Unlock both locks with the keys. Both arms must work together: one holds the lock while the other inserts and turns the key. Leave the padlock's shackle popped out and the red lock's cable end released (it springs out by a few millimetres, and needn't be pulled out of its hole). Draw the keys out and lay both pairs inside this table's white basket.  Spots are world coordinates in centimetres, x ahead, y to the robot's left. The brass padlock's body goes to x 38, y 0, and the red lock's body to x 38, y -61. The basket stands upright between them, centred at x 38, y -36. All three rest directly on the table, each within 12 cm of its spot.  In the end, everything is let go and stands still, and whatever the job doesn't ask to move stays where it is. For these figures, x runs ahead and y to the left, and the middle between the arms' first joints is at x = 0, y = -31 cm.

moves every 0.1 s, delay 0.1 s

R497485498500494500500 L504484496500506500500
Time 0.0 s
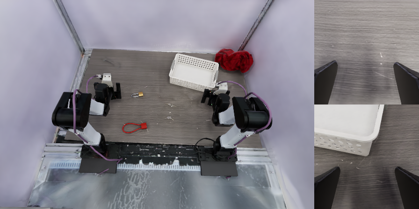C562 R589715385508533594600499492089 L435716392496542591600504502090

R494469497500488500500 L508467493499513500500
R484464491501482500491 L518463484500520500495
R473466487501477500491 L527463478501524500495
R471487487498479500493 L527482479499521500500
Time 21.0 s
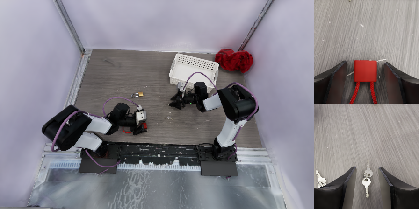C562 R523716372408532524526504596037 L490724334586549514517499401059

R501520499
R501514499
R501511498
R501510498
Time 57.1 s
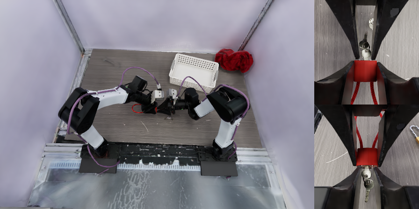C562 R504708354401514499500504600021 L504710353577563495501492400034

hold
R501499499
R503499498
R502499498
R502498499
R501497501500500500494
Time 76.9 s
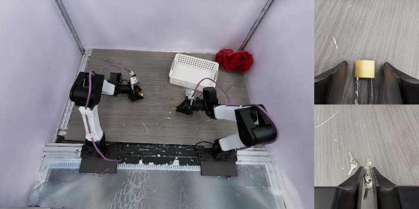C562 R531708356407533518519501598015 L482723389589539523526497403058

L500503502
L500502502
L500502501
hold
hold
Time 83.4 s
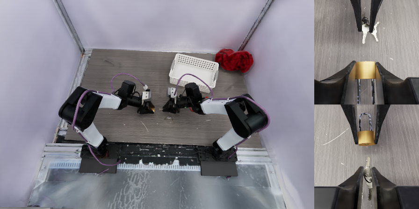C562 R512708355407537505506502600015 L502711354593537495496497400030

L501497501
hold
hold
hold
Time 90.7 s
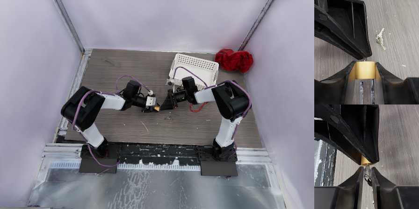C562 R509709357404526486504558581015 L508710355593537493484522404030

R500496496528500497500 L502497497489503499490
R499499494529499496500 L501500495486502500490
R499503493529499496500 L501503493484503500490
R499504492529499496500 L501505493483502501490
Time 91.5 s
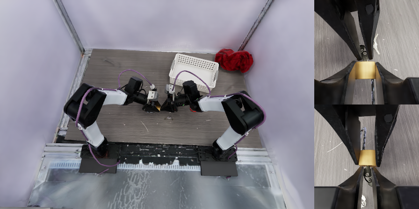C562 R509707355407537503507510599015 L509708354592536484482503402030

R504502499508499500500 L500503498495501500490
R506502498505499500500 L500503498496501500490
R509503498503500500500 L499503498496501500490
R512503497 L499503498497501500490
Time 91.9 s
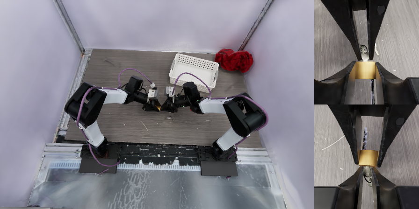C562 R509707355407537505506502600015 L510707355592536483482500402030

R514504496 L499504498
R515504496 L498504498
R513504496 L498504498
R513504496 L498504498
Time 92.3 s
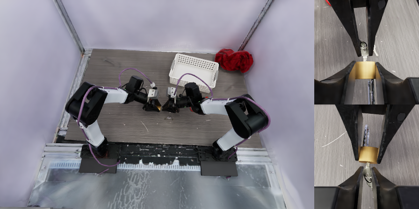C562 R511707355407536506506500600015 L510707354592535482481499402030

R514504496 L498504498
R515504496 L498503498
R513503495 L499502498
R510506493
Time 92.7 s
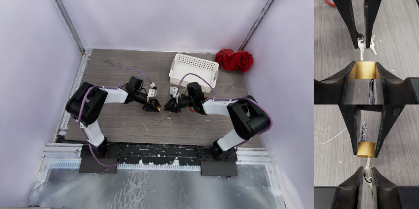C562 R514705356407535507507498600015 L509708354592536481481497402030

R508511491497499497500
R508514491496499497500
R508514491496500497500
R508513492496500497500
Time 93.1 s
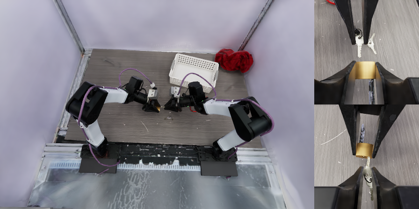C562 R514704356406534507506496600015 L509709354591536482482496402030

R507512493496500497500 L501498501
R504507497497500498500 L501498501
R502503498 L501498501
R501502499 L501498501
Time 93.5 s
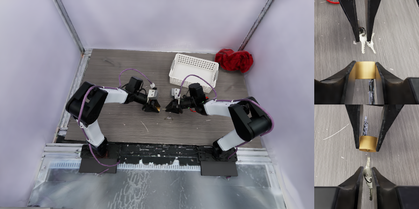C562 R516707354407537506506499600015 L509709354591536482482496402030

L501498501
L501497501
L501498501
L501498501
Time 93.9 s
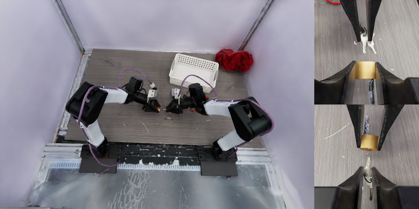C562 R516707354407537505506500600015 L509709354591536482482497402030

hold
R505495513500502497500 L488499505500498499490
R510489526500504495500 L475500510500495500490
R513484536500505493500 L466500513500493500490
R513479543501505492500 L462498512500493500490
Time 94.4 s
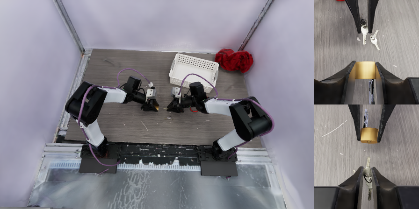C562 R518706357408539507508501600015 L505710357592537486486497401030

R515483540499505490500 L462497508500494499490
R516489536497505489500 L465497504499496499490
R518492536496506488500 L464499503498496499490
R519493537496506487500 L464499502497496499490
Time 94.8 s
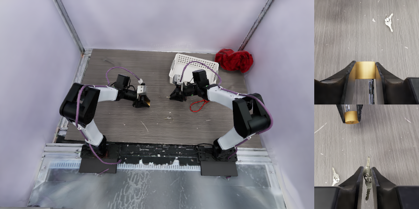C562 R522698370411544512513498599015 L493710364592538497497500400030

R519493537496506487500 L465498502497496498490
R520494539497506487500 L465496503498496497490
R521495539496506487500 L466494504499496497490
R520497538496506487500 L468493505499497497490
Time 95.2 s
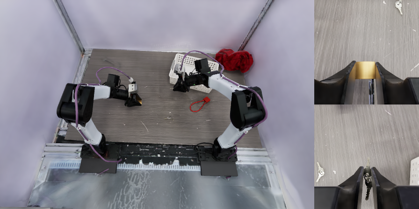C562 R527694383416552516518499598015 L481712367592540505506498400030

R521499539496507487500 L469492508500497497490
R522501539496507487500 L468492509500496496490
R522502538496507487500 L469495507498496496490
R522504540496507487500 L469499505496496496490
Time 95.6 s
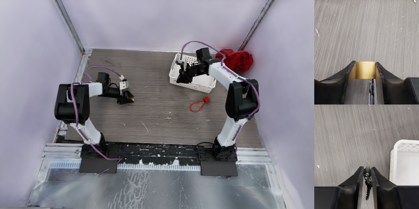C562 R533693396422560519523500597015 L469711372590541514514502401030

R523506540496507487500 L469500506496496495490
R522507539496506488500 L470499506496496495490
R523511539496506488500 L470499507497495495490
R523514538495507488500 L470499508497495495490
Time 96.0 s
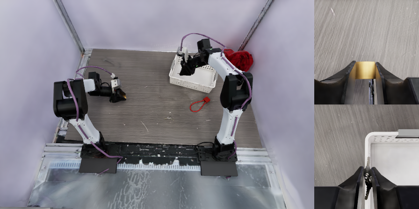C562 R538693407428566521528500596015 L459712376589542520521502402030

R522515536495507488500 L472499508497495494490
R520524530495506488500 L475505511497495494490
R518532525496505489500 L478511513497495494490
R516536519496504490500 L484513513497496494490
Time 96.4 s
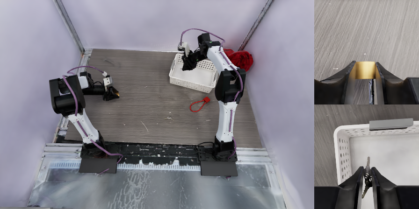C562 R543697420434572523534501594015 L448714381587542527528503404030

R512536513498503492500 L489511513497497494490
R509532509500503494500 L493507512499498494490
R506526507502502496500 L496504511500499495490
R504523507503501497500 L497502509500499495490
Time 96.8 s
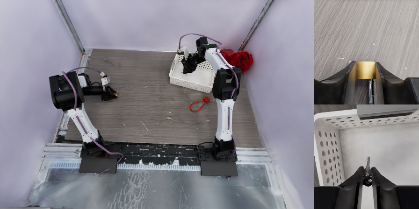C562 R546708423439577520536504593015 L443719385586542529532499405030

R503518509503501498500 L498502508500499495490
R503516510504501498500 L498504506499499496490
R503515509503501497500 L498505504498499496490
R504517506502501497500 L499505502497500496490
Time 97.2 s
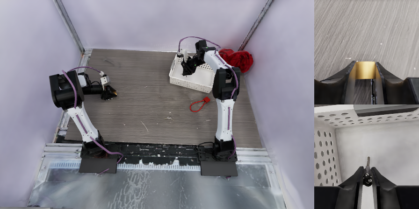C562 R546713423440577521536503593015 L442720388586541531533502406030

R504516506502501497500 L499504503497500496490
R503517505501501497500 L499503504498500496490
R503516506501501497500 L499503503498500496490
R503514506501501497500 L499503502498500496490
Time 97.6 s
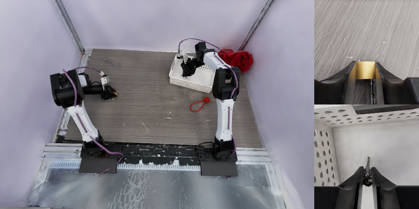C562 R546716423440577521536503593015 L441722389586541530533501406030

R503512505501501497514 L500501502498500496526
R504510504501501497514 L500500501498499496526
R504509504501501497511 L500499500498500496524
R504509504501501497500 L501499500498500496500
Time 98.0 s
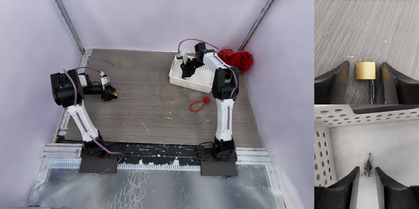C562 R546717423440577521536503593027 L441723389586541530533501406053

R504508504501501497500 L501499499498500496500
R503508503 L501499498498499496500
R502507502 L502499497498500496500
R501504501 L503498497498500497500
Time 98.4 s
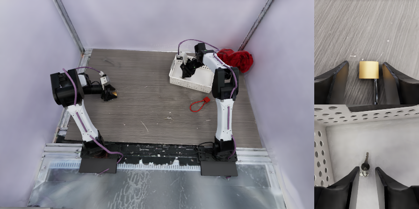C562 R547718424441578522537501593027 L441723390586540531533501406054

L503499498
L502499499
R499498500
R499498500
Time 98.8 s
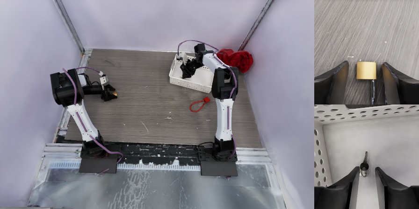C562 R548720424442578522537501593027 L441723389587539530533498406054

R499498500
R499498500
R499498500
R499498500
R499498500
R499498500
R499498500
R499498500
R499496500 L499494500
R499493500 L499488501
R499491500 L499479500
R499488500 L500471500
R499483500 L500463499
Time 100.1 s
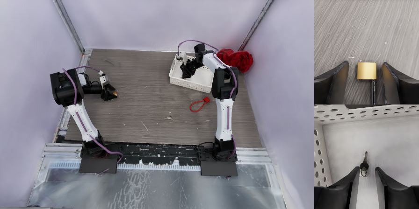C562 R548720424442578522537501593027 L441722389587538530533497406054

R499478500 L500459500
R499472501 L512461493501500502500
R499470500 L524465486499501503500
R499472499 L526473483498500502500
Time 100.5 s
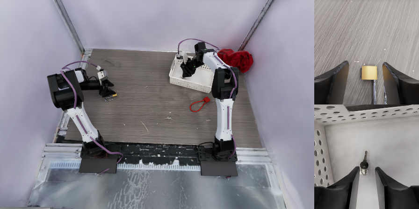C562 R548717425442579522537501593027 L441711390587538531534499406054

R499473498 L533485481497501503500
R500474497 L533497481497499504500
R500471498 L534505480497498505500
R500470498 L537505482498498507493
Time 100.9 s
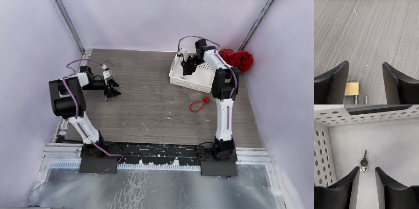C562 R548713425442579522537501593027 L453705383588539527530496405054

R499470497 L535502487501497508493
R499472496 L533502490502497508495
R499471497 L532504490502496507500
R500471497 L532505491502495507500
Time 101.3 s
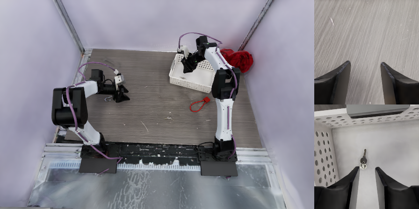C562 R548707426442578522537501593027 L466706374588543522527495404048

R500472497 L532505492502494506500
R498478492500500500505 L533504493502494506493
R496484488499499499505 L533503494503494506493
R496486485 L532503495503493506495
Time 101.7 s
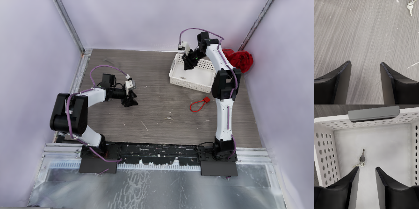C562 R548702426442578524537500593030 L479708367586547519525494403044

R495483483500499498506 L533504494504493506500
R493479481501498497506 L533504495504492505500
R491475481503497496500 L533503496505492505500
R490475482504497496505 L533503497505492504495
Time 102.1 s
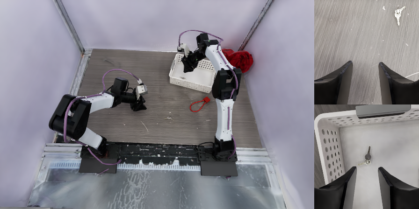C562 R547702423443579521537502593036 L491710360584552516522493403042

R491479481504497496505 L534503497505492504495
R493482482504498496500 L533504497505491503500
R492486483505498496500 L534507496504491504500
R491487484506498497500 L534508497504491503500
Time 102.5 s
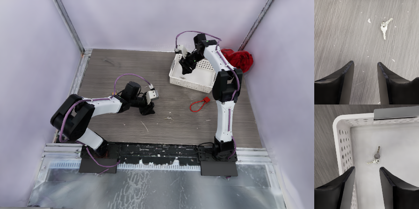C562 R544700418445581519534501594041 L502710355582555515521495402037

R490488485507498497500 L533506500504491503500
R492486491507498498500 L525500508506491501500
R493485495507499498506 L524494513507491499500
R494485497507499499506 L523492514508492498500
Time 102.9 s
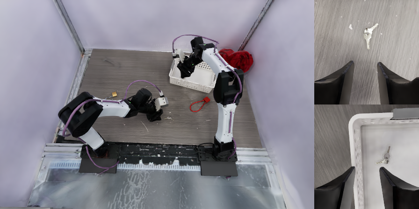C562 R542701412447583518531499595042 L511716347578561513521494403037

R495488495506500499505 L523492512507493498500
R494487494505499499500 L522493510507494498500
R494485495505499499500 L518492511507493498500
R494485497505500499500 L516492512507493497500
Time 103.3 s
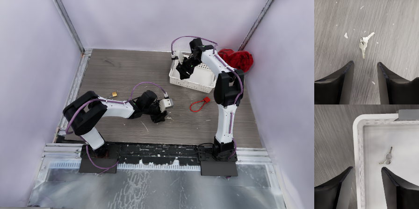C562 R541702410448583519530497595047 L516717345577562514522495403037

R496486496505500499500 L515492512506494497500
R496486496505500500500 L515492513506494497500
R496486496505500500500 L515491513506494497500
R496485497505500500500 L515491512507494497500
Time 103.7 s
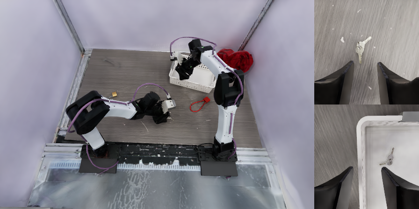C562 R540702409449584519529496596047 L519717344576563515523495403037

R496485498504500500500 L512491512507495497500
R496485499504500500500 L509491514507495496500
R497485499504501500500 L507491515506495496500
R497485499504501500500 L507490515506495496500
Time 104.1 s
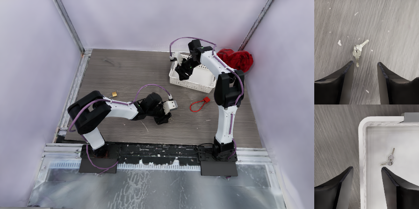C562 R540702409449584519529496596047 L521717344576563515523495403037

R497485499504501500500 L507490515506495496500
R497486499503500500500 L507490515506495496500
R498491500 L507491514506495496500
R500498500 L505492511505496497500
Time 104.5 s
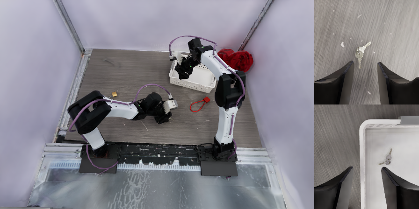C562 R539698408449583522528492596047 L521717345577562518525497403037

R501502501 L504495507503498498500
R501502501 L502497503
hold
hold
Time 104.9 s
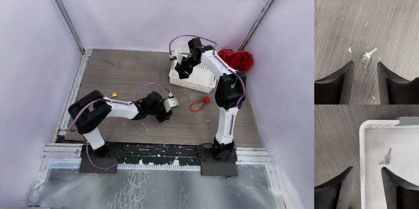C562 R539698408449583523529492595047 L523715348578559522528500404037

L499502498
L499502498
L499502498
R501503500 L499502498
R501504499 L499502498
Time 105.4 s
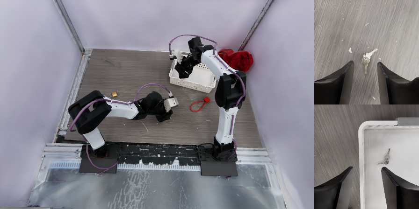C562 R539697409449583523529491595047 L523715348578559523528500404037

R501505499 L499502498
R501504499 L499501498
R501504500 L499502498
R500504500 L499501498
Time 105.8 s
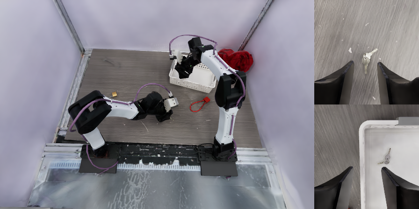C562 R539697409449583523529492595047 L523715348578559523528500404037

R500502500 L499502498
L499502498
L499502498
L499501498
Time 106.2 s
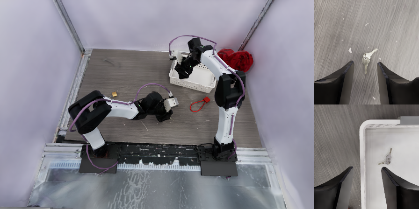C562 R539698408449583522529493595047 L523715348578559523528500404037

R498504500 L504507501500499500494
R496509499 L509513503500498501494
R495515499 L509520504500497500491
R495520499 L508521506501495499494
R495524498 L507510509503495497500
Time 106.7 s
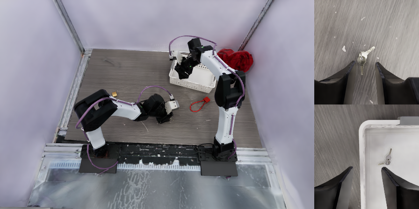C562 R539699409449583522529492595047 L523720346576562520527499404031

R495524499 L506504509503495496500
R495519500 L503500507503496497500
R496519500 L501501505502497498500
R496517500 L499503504502497499500
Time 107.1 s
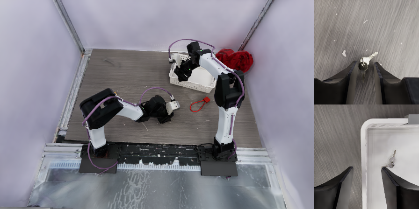C562 R539704408449583522529493595047 L525724348576561522529499404027

R497518499 L499504503502498499500
R497515499 L498504502
R497515499 L498504502
R497516499 L498503502
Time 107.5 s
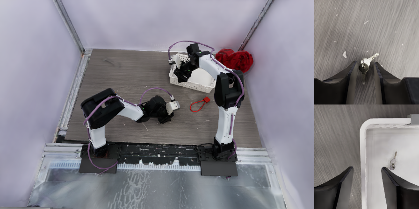C562 R538707408449583522529492595047 L526724348577560523530499404027

R497517498 L498504502
R497518498 L497505502
R497515498500499500494 L497505501501498500494
R497512498500499500494 L496505501501498501494
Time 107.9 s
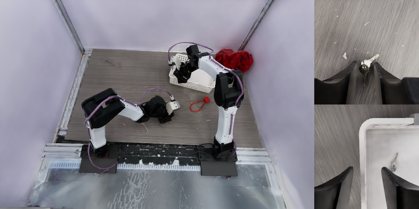C562 R538710409449583522529492595046 L526724348577559524530499404026

R497509498500499500488 L496505501500498501488
R497508497500499500488 L496505500500498501488
R497508497500499500488 L496505500500498501490
R497508497500499500488 L496505500500498501492
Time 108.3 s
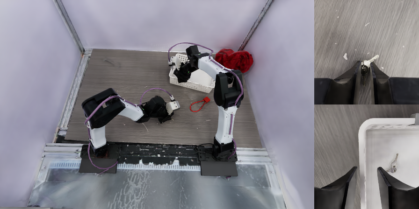C562 R538710409449583523529492595032 L526724349577558524530500405015

R498507497500500500488 L496505500500498501495
R498504498500500500488 L496505499499499502495
R498501500501500500488 L496505499499499502504
R499499501501500500490 L497505499
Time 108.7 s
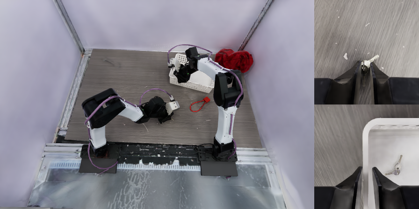C562 R538712408449583522529492596016 L526724349578558525530500405015

R500499501500500500492 L497504499
R501499500500500500494 L497505499
R501499499500500500495 L497504499
L497504499
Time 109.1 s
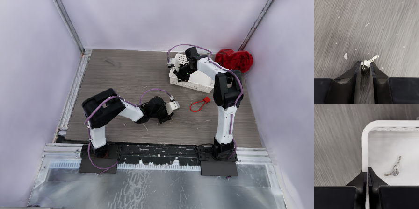C562 R537712408449583522528492596002 L526724349578558525531500405015

L497504499
L497504499
R501500499499500500504 L497504499
L497504499
L497504499
L497504499
L497504499
L497504499
L497504499
L497504499
L497504499
L497504499
L497504499
L497504499
L497504499
R485500497 L497501499
R470500495 L497497499
R465500494 L497496499
R455501492 L497489499
R453500491 L497481499
